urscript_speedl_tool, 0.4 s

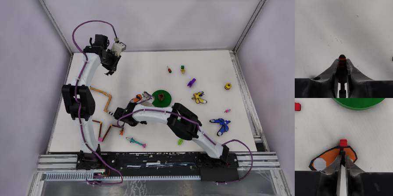R -40 942 399, 35 71 61, 87 -1 -49, 7. L -216 813 641, 29 85 45, 77 7 -63, 11. Camera 968, -3 88 48, 100 3 0

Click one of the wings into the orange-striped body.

speedl(in_tool([0.029, -0.036, -0.054, 0.30, 0.21, -0.29]), a=5) # right
rq_move(255) # right
speedl(in_tool([-0.016, 0.120, 0.001, -0.36, 0.02, 0.30]), a=5) # left
rq_move(255) # left
